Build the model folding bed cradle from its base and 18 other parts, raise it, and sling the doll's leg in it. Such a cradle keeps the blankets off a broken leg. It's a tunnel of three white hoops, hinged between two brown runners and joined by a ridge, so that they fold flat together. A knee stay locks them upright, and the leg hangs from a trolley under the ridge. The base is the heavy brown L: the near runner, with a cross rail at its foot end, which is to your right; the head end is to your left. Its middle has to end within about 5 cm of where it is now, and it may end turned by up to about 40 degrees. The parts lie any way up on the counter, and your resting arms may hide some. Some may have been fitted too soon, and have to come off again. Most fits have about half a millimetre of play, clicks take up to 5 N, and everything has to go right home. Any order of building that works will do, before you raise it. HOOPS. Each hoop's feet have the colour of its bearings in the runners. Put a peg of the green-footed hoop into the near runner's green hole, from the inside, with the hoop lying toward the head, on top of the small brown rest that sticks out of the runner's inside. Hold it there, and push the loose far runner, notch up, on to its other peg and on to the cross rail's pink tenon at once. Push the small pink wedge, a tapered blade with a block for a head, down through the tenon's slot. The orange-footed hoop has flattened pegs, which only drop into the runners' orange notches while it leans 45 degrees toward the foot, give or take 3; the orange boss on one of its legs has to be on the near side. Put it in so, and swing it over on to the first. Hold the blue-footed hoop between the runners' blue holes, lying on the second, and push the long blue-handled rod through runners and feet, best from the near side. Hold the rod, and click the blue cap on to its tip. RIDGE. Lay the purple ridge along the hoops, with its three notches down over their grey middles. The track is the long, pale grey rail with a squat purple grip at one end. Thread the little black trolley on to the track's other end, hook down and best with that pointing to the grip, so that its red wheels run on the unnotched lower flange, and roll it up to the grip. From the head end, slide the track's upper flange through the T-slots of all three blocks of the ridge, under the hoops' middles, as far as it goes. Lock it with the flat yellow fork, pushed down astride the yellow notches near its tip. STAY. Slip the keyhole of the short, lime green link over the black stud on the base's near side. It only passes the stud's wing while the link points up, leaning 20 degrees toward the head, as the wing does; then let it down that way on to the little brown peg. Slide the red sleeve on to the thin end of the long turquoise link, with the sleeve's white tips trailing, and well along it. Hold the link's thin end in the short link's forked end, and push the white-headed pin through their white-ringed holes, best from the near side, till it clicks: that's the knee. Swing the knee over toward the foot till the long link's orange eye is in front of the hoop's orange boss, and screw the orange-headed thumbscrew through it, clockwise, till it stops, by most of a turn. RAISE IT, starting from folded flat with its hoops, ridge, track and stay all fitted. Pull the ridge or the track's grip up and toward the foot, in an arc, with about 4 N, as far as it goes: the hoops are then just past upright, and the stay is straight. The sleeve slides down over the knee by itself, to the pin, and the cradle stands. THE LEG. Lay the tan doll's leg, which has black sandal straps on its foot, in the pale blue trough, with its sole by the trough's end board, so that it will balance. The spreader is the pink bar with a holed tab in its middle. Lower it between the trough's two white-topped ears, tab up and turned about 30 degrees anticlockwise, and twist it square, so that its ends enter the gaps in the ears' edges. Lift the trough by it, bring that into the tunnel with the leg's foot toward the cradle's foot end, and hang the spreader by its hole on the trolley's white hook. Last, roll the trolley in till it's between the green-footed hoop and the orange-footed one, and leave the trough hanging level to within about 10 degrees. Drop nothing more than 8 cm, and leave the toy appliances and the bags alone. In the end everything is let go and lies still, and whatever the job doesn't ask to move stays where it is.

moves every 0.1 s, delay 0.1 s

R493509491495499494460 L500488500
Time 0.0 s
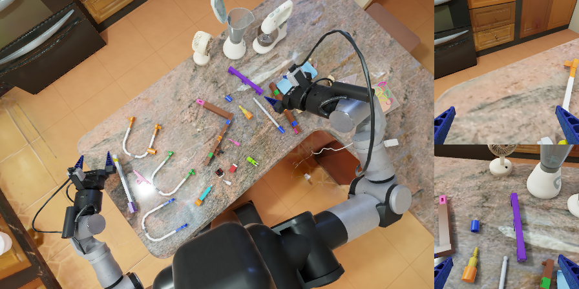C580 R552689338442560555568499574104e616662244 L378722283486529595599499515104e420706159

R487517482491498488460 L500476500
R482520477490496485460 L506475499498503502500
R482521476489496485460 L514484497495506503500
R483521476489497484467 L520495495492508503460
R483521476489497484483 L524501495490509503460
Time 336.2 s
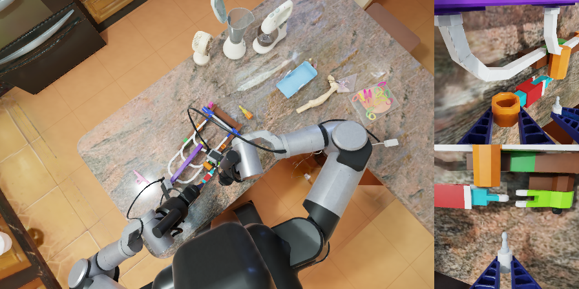C580 R510731260475596486558526577012e586647278 L485732250541577549549437560026e403692180

R499500507498504505490
R497501506498504506490
R499504505499503504490
R501506501
R500507501
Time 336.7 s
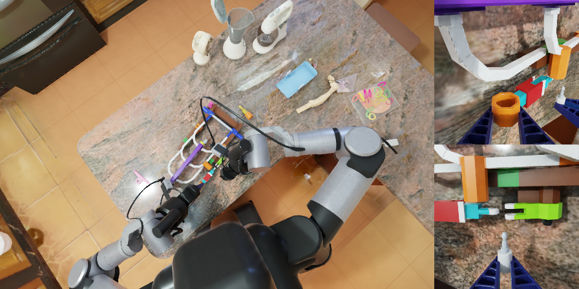C580 R509732263465592485559534573012e592647274 L485732250541577549549437560026e403692180

R500507500e499509500
R500506500
R500506500
R500503501
hold
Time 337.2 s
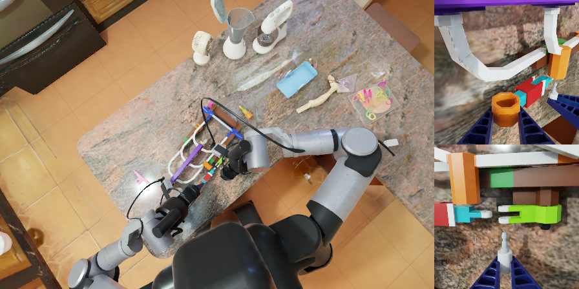C580 R509735263465592485559534573012e593649274 L485732250541577549549437560026e404692180

hold
hold
L501500502
L503500504500499501490
L502500504
hold
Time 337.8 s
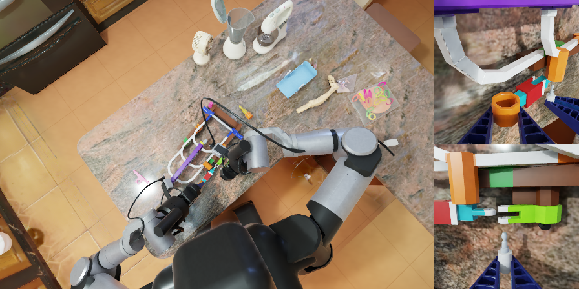C580 R509735263465592485559534573012e593649274 L486731251540577549549437560026e404693181

hold
hold
hold
L501501499
hold
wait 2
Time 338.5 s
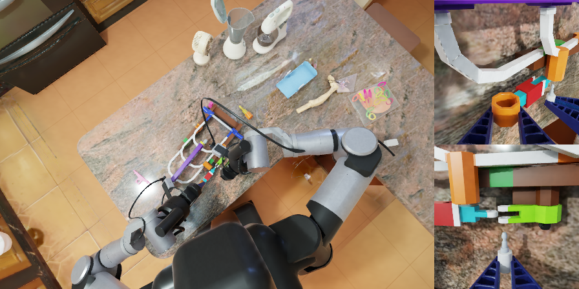C580 R509735263465592485559534573012e593649274 L486732251540578549549437560026e405693182

hold
hold
hold
L501500500
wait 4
L500500501
L501500502
L502500503
L502500503
L501500502
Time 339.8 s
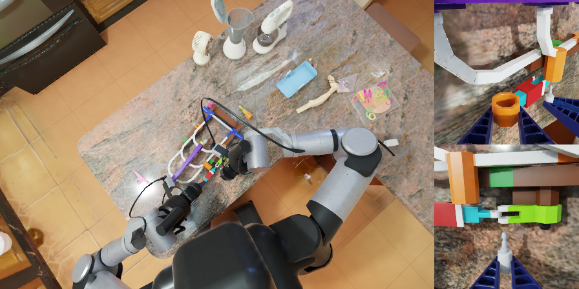C580 R509735263465592485559534573012e593649274 L487732252540578549549437560026e405693183

L501501502
L502501502
L502501502
L501500502
L501500502
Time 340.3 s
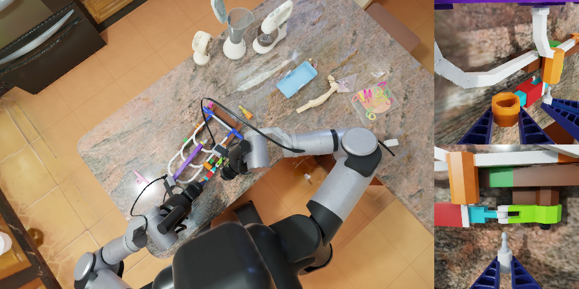C580 R509735263465592485559534573012e593649274 L488732253540578549549437560026e406694184

hold
hold
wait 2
R498500501499500499490
R497500503
R496500504499499498490
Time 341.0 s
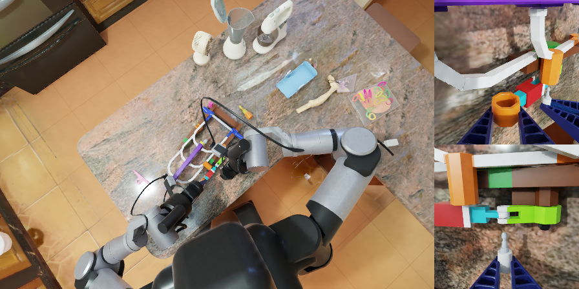C580 R508735263465593484560534572012e592650275 L488732254540578549549437560026e406694185

R497500503498499498490
R497499502
hold
hold
hold
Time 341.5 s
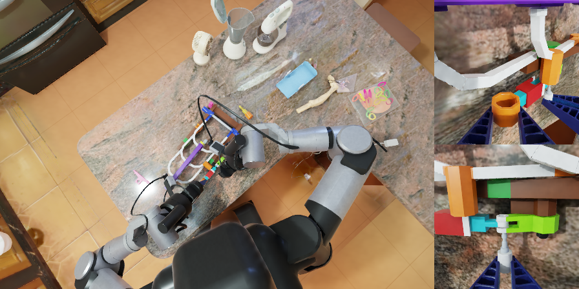C580 R507735264467593482560535572012e590650276 L488732254540578549549437560026e406694185

hold
hold
hold
R499501500
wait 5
R500500500
hold
hold
hold
hold
R500500501
R499500501
hold
R498500501
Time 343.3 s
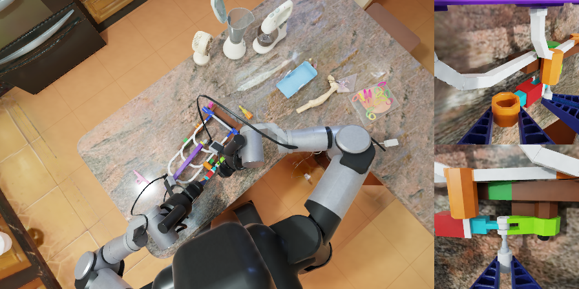C580 R507735264467593482560535572012e589651276 L488732253540578549549437560026e406694185

R498500502
R499500502
R498499502
R498498503
R498498503
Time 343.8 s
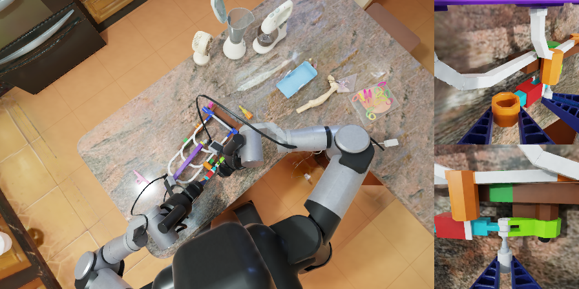C580 R506735265468593482560535572012e589651277 L488732253540578549549437560026e406694185

R498499502
R498499502
R498499502
R498499502
R497499502
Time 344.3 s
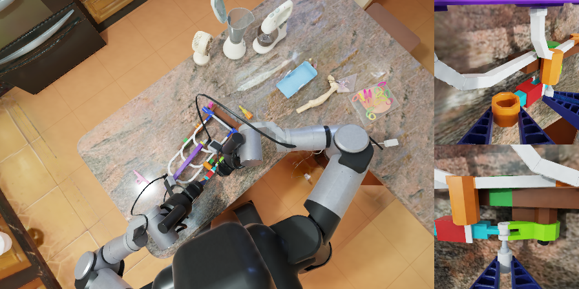C580 R506735265468593482560535572012e588651277 L488732254540578549549437560026e406694185

R497499502
R497499503
R497499503 L500500500501500499490
R497498503
R497498502
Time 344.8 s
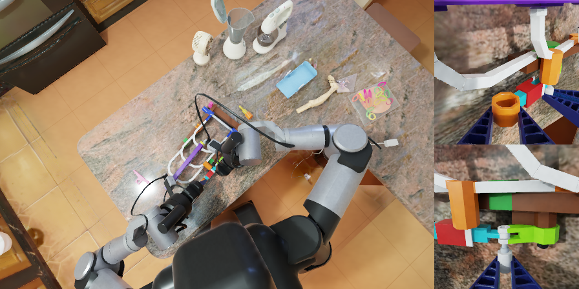C580 R505735266468593482560535572012e588651277 L488732254540577549549436560026e406694184

R497499502
R497499503 L500500500501499500490
R496498503
R497498503
R497499503
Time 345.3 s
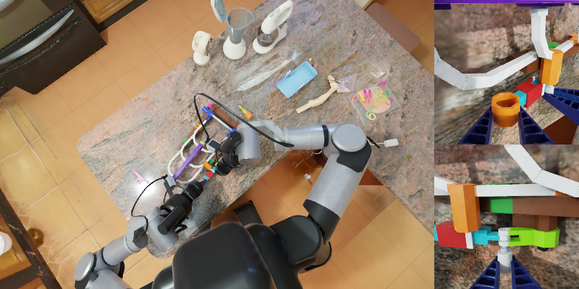C580 R505735266468593482560535572012e587651278 L488732253540577550549436560026e406694183

R497499503
R497499503
R497499502
R497498503
R497498503
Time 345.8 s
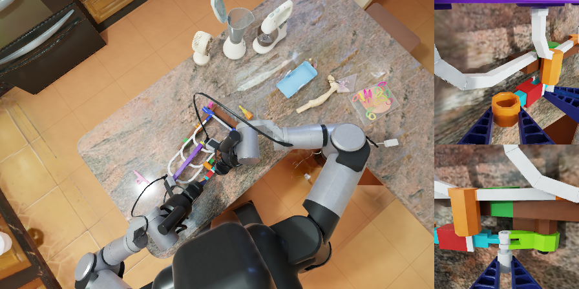C580 R504735267468593482560535572012e586652278 L488732253540577550548436560026e407694183

R498499502
R498499502
R497499502
R497499502
R498499502
R500500500500500500490
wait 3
R501500500
R501501499
R501501499500500500514
R501500499500500500512
R501500499500500500510
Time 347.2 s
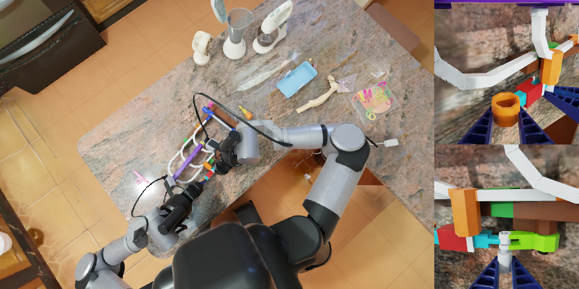C580 R504735267468593482560535572018e586651278 L488732254540577550548436560026e407695183

R502501499
R501501499
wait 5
R504489502
R508478504
R509475511501500500500
R510479513501500499500
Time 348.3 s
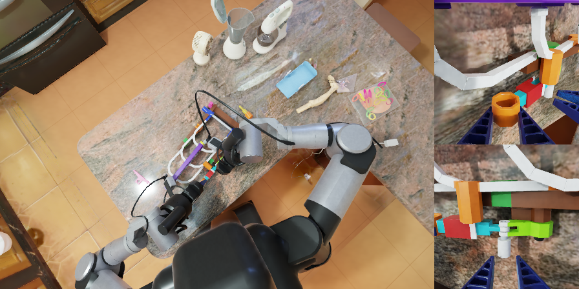C580 R507730267468593482560535572023e588649277 L488732254540577550548436560026e407695183

R512488523502502497515
R513495532503503495515
R515499535503503495509
R515499534503503495500
R516500534503503494500
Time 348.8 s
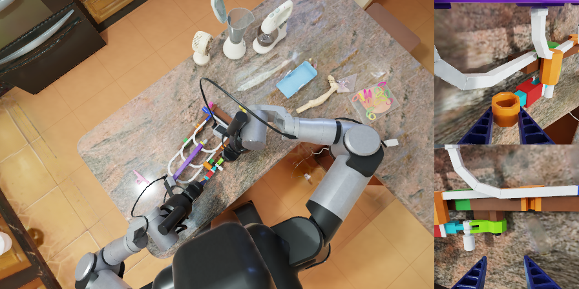C580 R515726282475596487565527571038e589645276 L488732254540577550548436560026e407695183

R510499524502502496500
R510500524502502497500
R514500529502502496500
R514500531502503495500
R513500531502503495500e493507504
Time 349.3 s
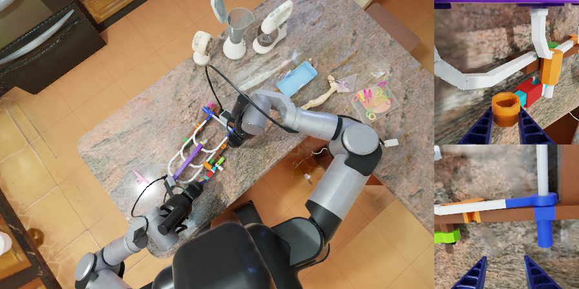C580 R521726294482598491569519570038e588644277 L488732254540577550548436560026e407695183

R515500533503502495500e492507504
R514499531503503495500
R514499531502503495500
R513499531502502495500
R514500529503503496500
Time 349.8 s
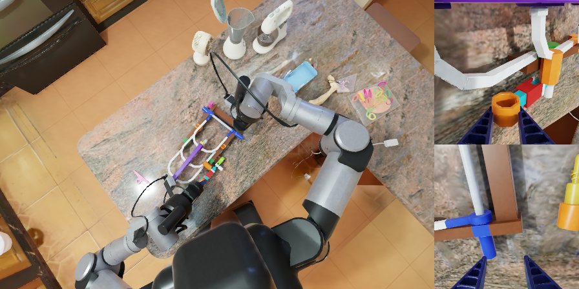C580 R530726312492600496574508567038e583646280 L488732254540577550548436560026e407695183

R510500522502502497500
R508500518501502497500
R506499516501501497500
R506499513
R504499510501501499500
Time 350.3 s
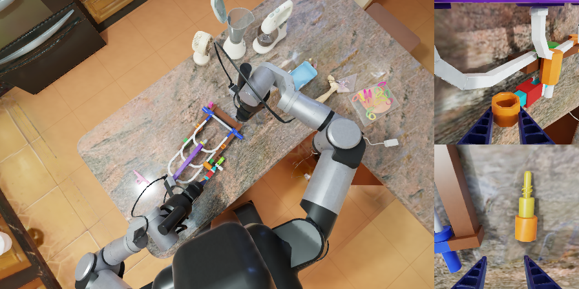C580 R534726320497600498576503565038e580647281 L488732254540577550548436560026e407695183

R503500509
R502499507501500499500
R503499506
R502499506500500499500
R503500507500501498500
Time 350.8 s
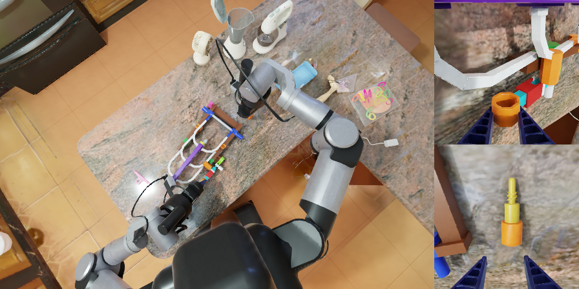C580 R536726324499600500576501565038e578647282 L488732254540577550548436560026e407695183

R502500506
R501499503
hold
hold
hold
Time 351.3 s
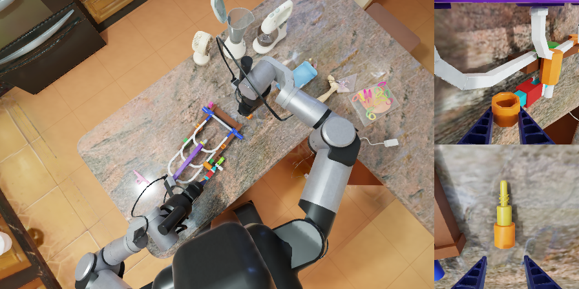C580 R536726325500600500577500564038e577647282 L488732254540577550548436560026e407695184

L501498501
L503495502
L504494503
L504493504
L504493503501499500490
L504493503
L504494503
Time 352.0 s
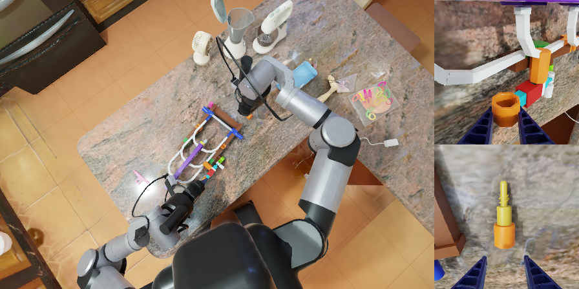C580 R536726325500600500577500564038e576647282 L490729255539576551547436560026e408695187

L505494504501500499490
L505495506
L505496507500500500490
L505497507
L504498507
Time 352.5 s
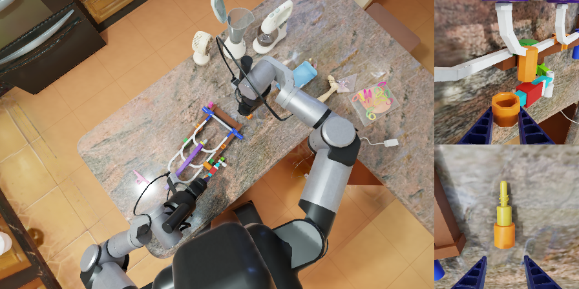C580 R536726325500600500577500564038e576647282 L492727257540576551547435560026e410695190

L504500506
L505500506
L505501506
L505502506
L504502505
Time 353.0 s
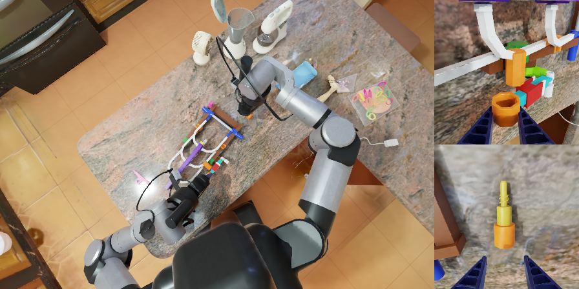C580 R536726325500600500577500564038e576647282 L494727260540576551547435560026e412696194

L504503505
L504504506
L505504505
L505504505e507506500
L504505505e507506499
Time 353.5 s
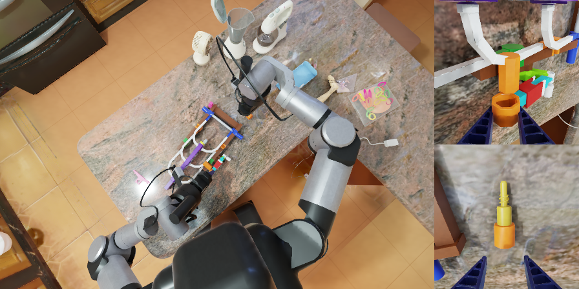C580 R536726325500600500577500564038e576647282 L497728263540576551547435560026e414697196

L501504502
L502504502501499499490
L503505503
L503504501
L501502500
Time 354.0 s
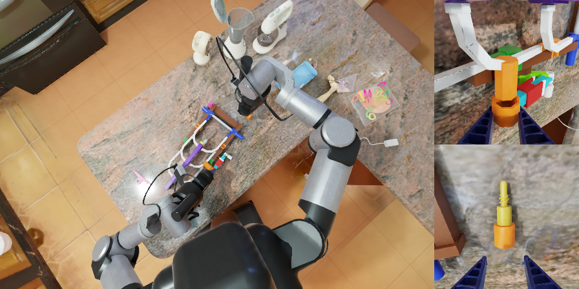C580 R536726325500600500577500564038e576648282 L498730265540575552546434560026e417699195

hold
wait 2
R500510499
R500518498
R502521498501501500500
R501516499
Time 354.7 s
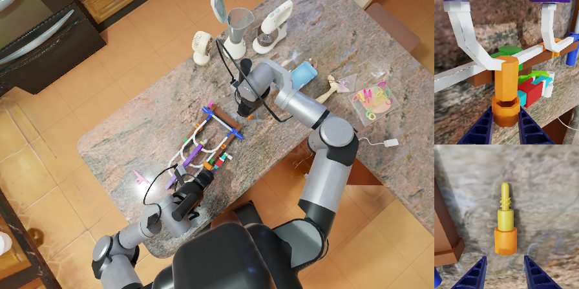C580 R536730325500600500577500564038e576649282 L498730265540575552546434560026e417699195

R501512499
R501510499
R501509500
R502509500
R502508500
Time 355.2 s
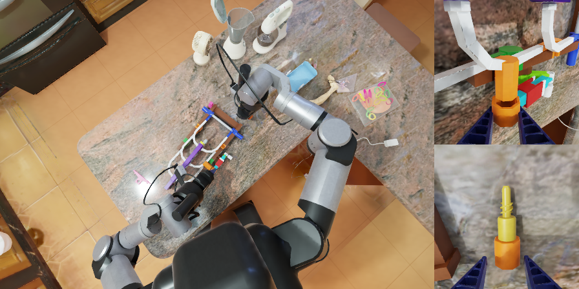C580 R536735325500600501577500564038e577651282 L498730264540575552546434560026e417699195

R502508500
R501508500
R501506500
R501503500
R501501501500500500462
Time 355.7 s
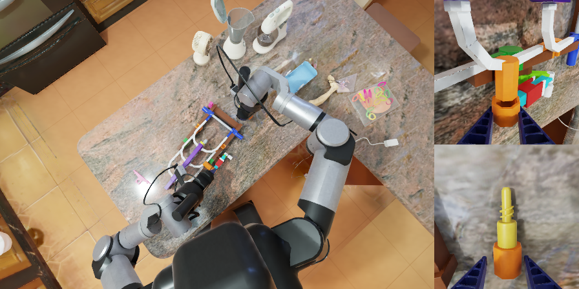C580 R536738325500600501577500564038e576653282 L498730264540575552546434560026e417699195

R501501501500500500462
R501501500500500500476
R501501500500500499476
R501501500500500499476
hold
hold
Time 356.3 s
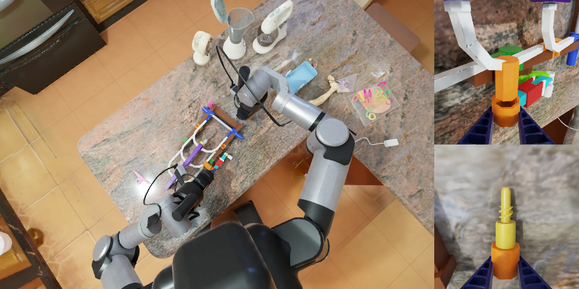C580 R536738325500600500577500564025e577652282 L498730264540575552546434560026e417699195

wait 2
R500489500
R500476500
R495471491499500504490
R491474481497499507490
R491481472495498507490
R490484468495498508490
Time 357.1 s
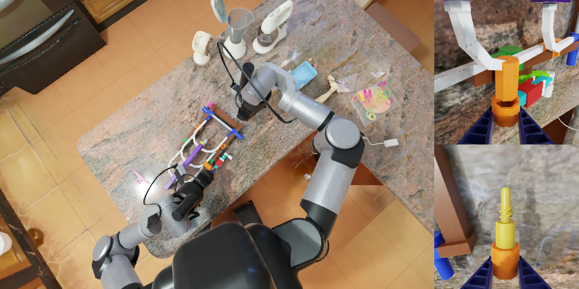C580 R534727318494600496576508564025e582648280 L498730264540575552546434560026e417699195

R492489475496499507490
R491492475496499507490
R489493469495498508490
R488492465495498509490
R492494476496499506490
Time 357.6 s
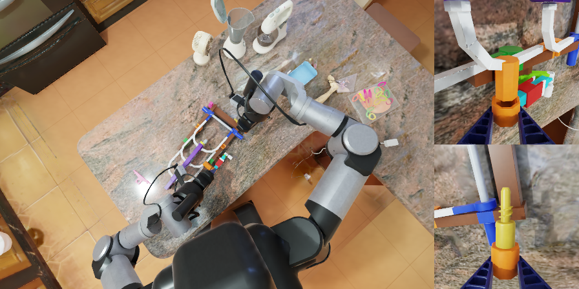C580 R529724304482598488573522565025e589645277 L498730264540575552546434560026e417699195

R493495476496499506490
R490494470495498509490
R489494467495498509490
R489495467495498508490
R489495465495498509490e514501489
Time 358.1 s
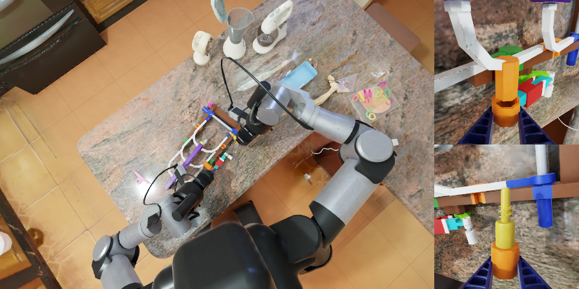C580 R524721289469593479568537564025e596643272 L498730264540575552546434560026e417699195

R490496466495498509490e514502489
R490496466494498509490
R489496465494498509490
R489497465494498509490
R493498476496499506490
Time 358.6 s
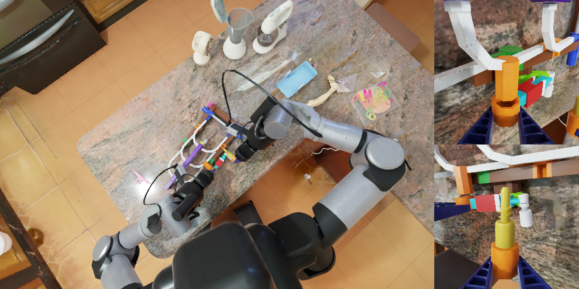C580 R518720272455584469558554561025e602643267 L498730264540575552546434560026e417699195

R493500476497499506490
R490500470496498508490
R492501470495498507490
R493504474496499506490
R493507476496499506490
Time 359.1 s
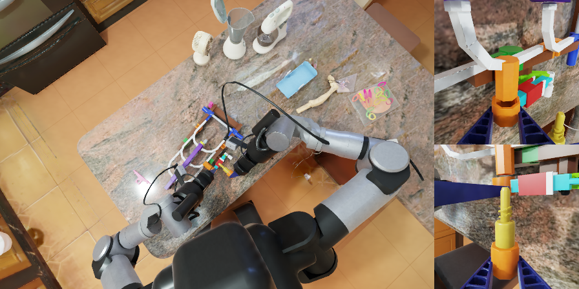C580 R514720258446575462549565558025e605643264 L498730264540575552546434560026e417699195

R495506480496499504490
R496509488497499503490
R498511493
R499512496
R499509499
